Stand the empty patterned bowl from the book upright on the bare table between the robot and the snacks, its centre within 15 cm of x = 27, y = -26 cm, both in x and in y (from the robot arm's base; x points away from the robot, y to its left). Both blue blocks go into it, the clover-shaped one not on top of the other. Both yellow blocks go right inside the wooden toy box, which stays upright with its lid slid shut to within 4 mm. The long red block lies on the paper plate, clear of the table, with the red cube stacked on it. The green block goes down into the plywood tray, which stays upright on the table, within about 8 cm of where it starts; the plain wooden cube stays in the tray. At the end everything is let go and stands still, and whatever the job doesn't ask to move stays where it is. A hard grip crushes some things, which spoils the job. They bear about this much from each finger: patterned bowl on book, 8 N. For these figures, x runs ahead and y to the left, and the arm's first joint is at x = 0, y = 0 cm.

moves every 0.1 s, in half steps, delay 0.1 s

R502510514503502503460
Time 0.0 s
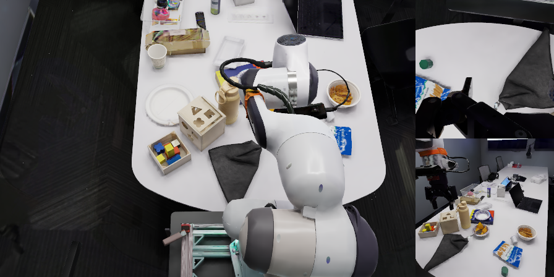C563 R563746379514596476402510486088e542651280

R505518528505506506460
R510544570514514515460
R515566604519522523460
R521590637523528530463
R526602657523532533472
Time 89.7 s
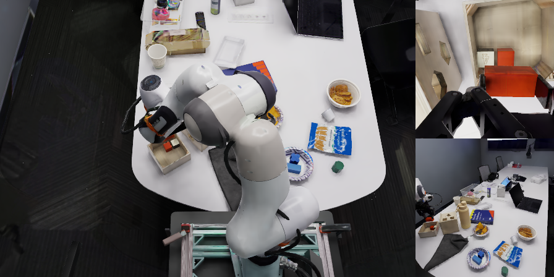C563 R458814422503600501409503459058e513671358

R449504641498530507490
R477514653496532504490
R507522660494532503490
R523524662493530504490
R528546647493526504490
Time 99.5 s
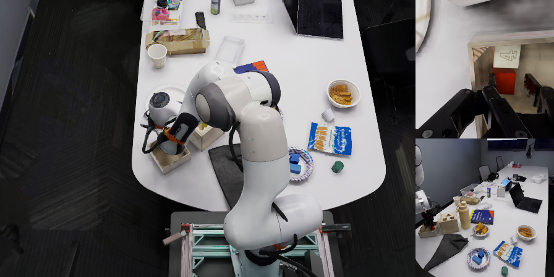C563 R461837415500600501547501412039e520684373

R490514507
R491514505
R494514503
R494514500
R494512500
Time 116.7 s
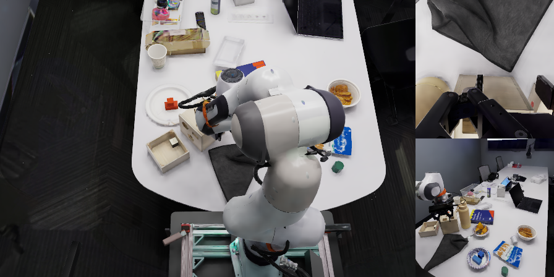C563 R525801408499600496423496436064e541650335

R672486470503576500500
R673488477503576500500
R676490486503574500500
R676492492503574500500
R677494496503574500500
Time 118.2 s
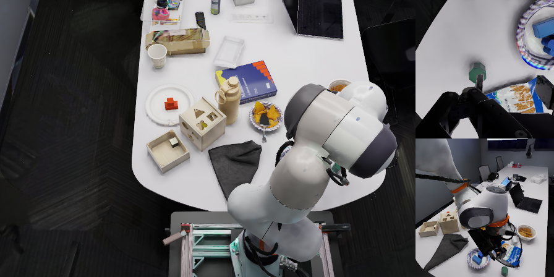C563 R626805388498600498420499560064e567656336

R576642541494520503500
R552640544496510501500
R537632545
R526602539
R521574535
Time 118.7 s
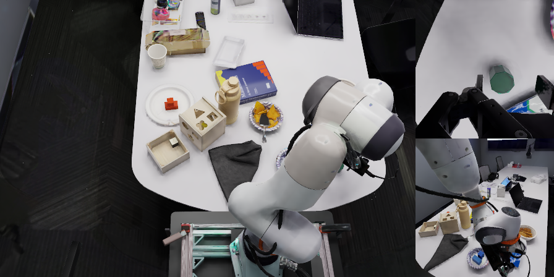C563 R632826388496600495425501566064e579667349

R522544532
R520524533
R519514532
R519510532
R517512530
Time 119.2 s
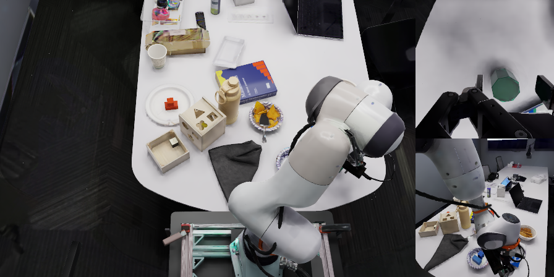C563 R633830389496600494425501567064e583672353

R516512529
R513512526
R509512516
R505508509
R501504501
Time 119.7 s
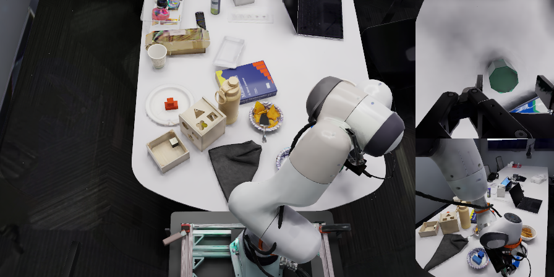C563 R635832393497600496426500567064e584674354

hold
R497496497
R497494497
R497494497
R497494497
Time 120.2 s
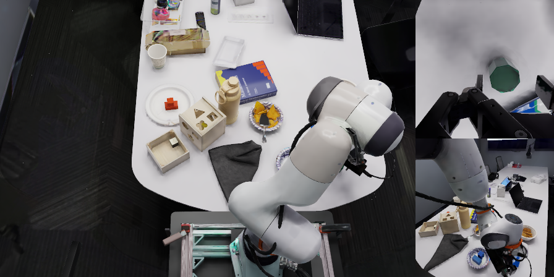C563 R635832393496600496425500567064e584675354

R497494497
R496494498
R496494498
R496494498
R499496499501494501494
R503498500503488500494
R506502500503480500495
R510504502503474497500
R511516503506478495500
R513528505506482492500
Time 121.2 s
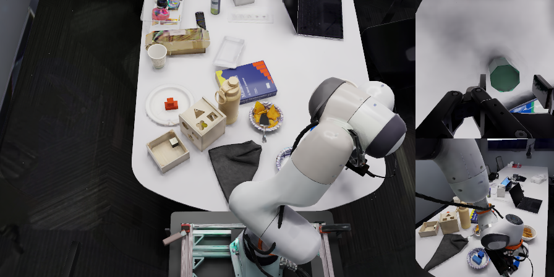C563 R636832393496600497419498558058e586675354

R511538503507490490500
R508548500506494489500
R504548499505496490500
R501546499503496492500
R503534500503496492500
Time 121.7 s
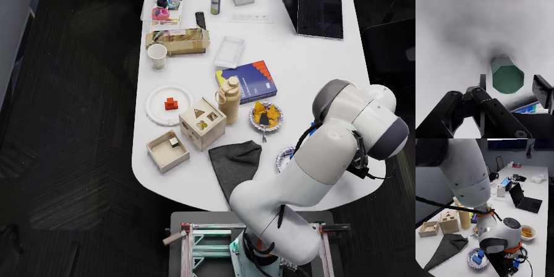C563 R636837393498600500417499555058e588677354

R504524502502498493500
R506516500503498494460
R507514502503498494460
R507512502503498494460
R506512500503498494460
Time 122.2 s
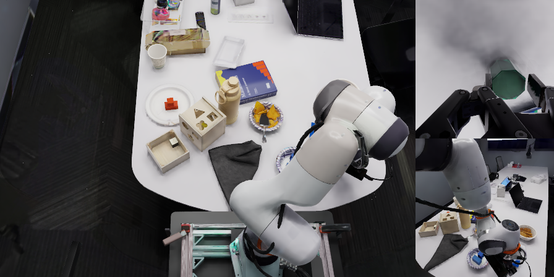C563 R636838393500600501417499555039e589678354

R499500496499498499462
R493488490496498501463
R489454491494498503463
R486420491493498504490
R464372490493498504490
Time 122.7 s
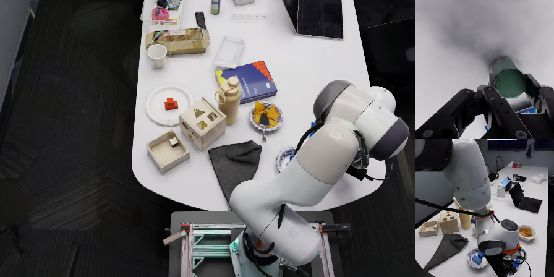C563 R636837394500600501416500554038e586675353

R441334490493498504490
R396328485494498503490
R358336480496498501490
R324372473496496501490
R306404465497494503490
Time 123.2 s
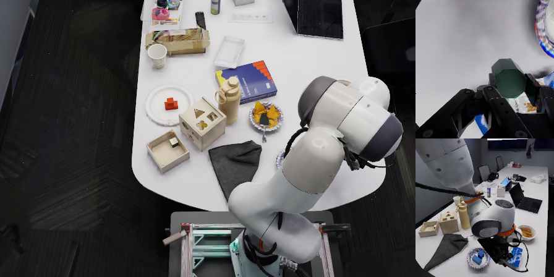C563 R622813396500600500414500550038e572661344

R299438464497494503490
R300458465497494500490
R303470471499494499490
R307478478500492497490
R311480482503492497490
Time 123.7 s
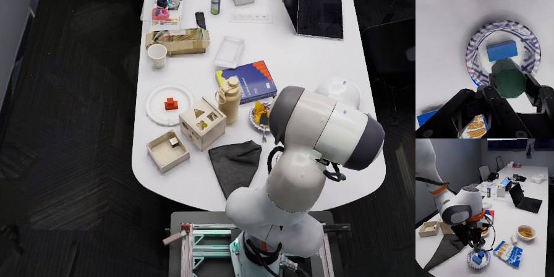C563 R586807392499600498410500544038e555651333

R314480485503492497490
R316482488503494497490
R319482491503494497490
R320482496503494497490
R320484498503494497490
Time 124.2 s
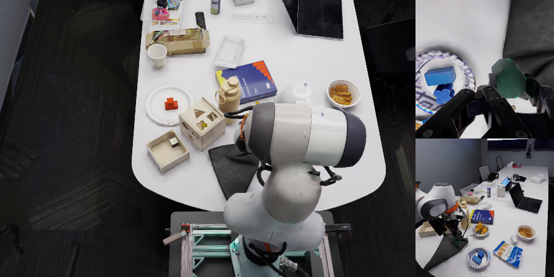C563 R550807391499600498407500536038e545648328

R320486504503494497490
R320488507503494497490
R323488515503494497490
R322492524501494499490
R321496531499494499490
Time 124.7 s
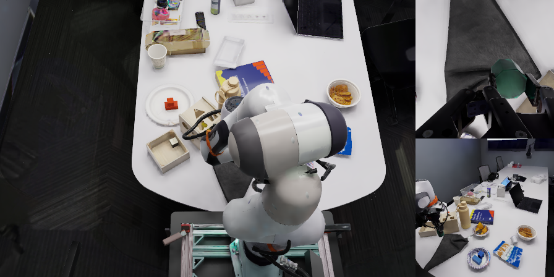C563 R516805392500600502404499529038e537649328

R319502538496494498490
R320508545493494498490
R320514551493494498490
R326524554492494497490
R331534557493496496490
